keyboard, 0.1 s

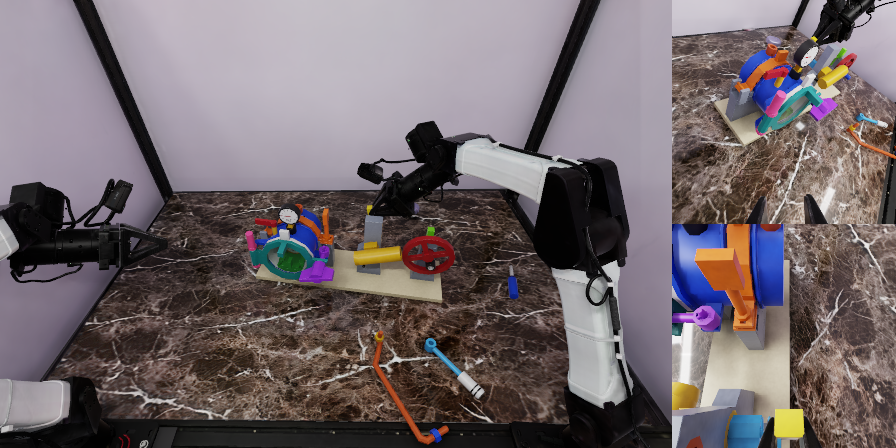R 80 476 608, -72 69 13, 17 -1 99, 13. L -339 415 444, 83 37 42, 55 -41 -73, 24. Camera 634, -1 65 76, 100 2 0

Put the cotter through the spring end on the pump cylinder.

R> d1 f2 s1 x13
